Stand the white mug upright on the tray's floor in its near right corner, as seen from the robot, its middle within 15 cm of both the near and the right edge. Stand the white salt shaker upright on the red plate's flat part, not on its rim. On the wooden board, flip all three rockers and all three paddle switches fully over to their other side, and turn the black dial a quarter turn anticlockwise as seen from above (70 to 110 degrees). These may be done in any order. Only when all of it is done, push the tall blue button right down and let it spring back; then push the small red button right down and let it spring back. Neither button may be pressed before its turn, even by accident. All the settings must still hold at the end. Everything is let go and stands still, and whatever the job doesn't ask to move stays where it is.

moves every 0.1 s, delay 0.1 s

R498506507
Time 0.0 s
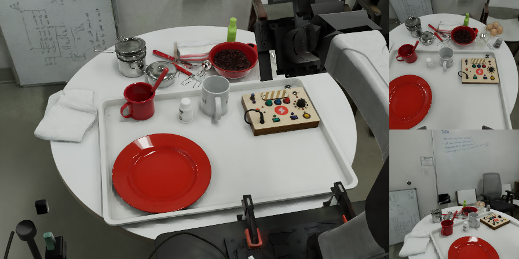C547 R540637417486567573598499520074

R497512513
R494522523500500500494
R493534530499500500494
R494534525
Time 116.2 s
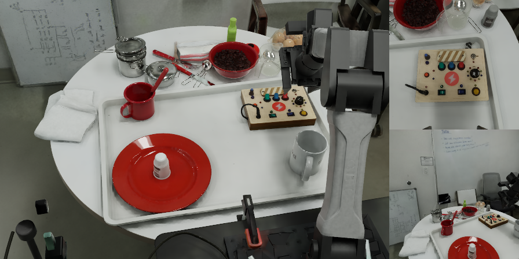C547 R566694468494582557600501509060

R501496502
R500504498
R499504498
R499504498
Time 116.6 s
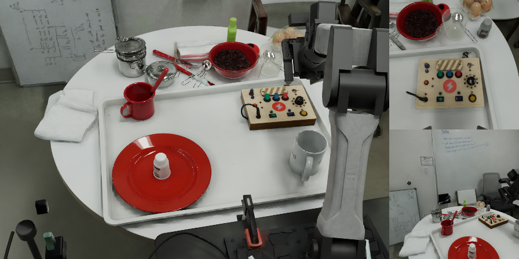C547 R567688470495579562600500509060

R499504498
R499504498
R499504498
R499504498
R499504499
R499503500
R500503500
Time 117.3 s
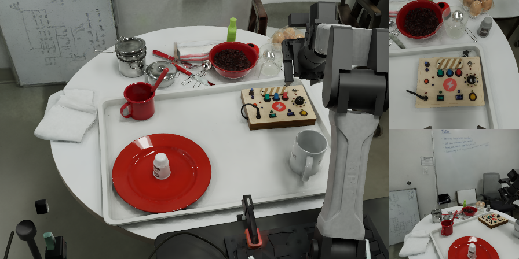C547 R567689469495579561600500509060

R500502501
R500502501
R500502501
R500503500
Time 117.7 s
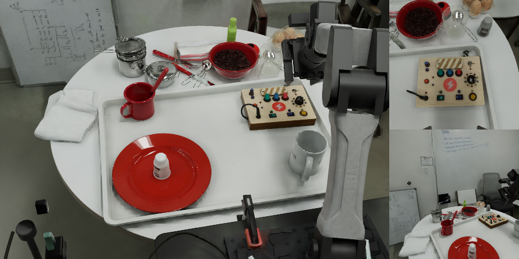C547 R567688469495579561600500508060

R500503500
hold
hold
hold
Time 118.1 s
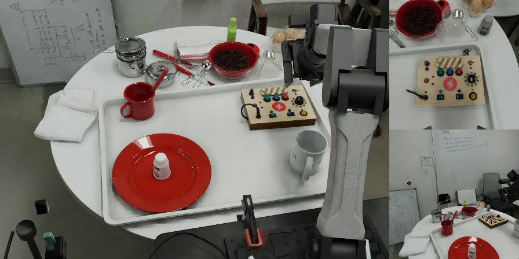C547 R566689469495580560600500508060

hold
hold
hold
hold
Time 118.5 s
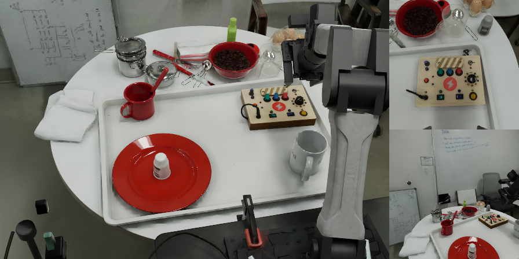C547 R566689469495580560600500508060

hold
hold
hold
hold
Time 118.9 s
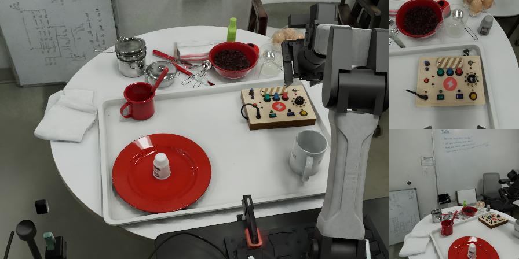C547 R566689469495580560600500508060

hold
hold
hold
hold
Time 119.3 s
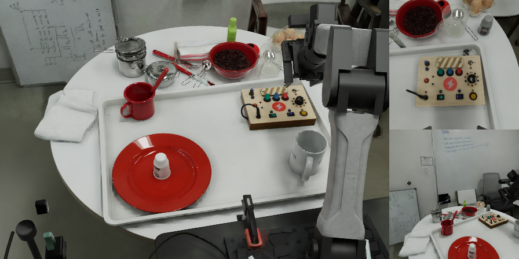C547 R566689469495580560600500508060

done
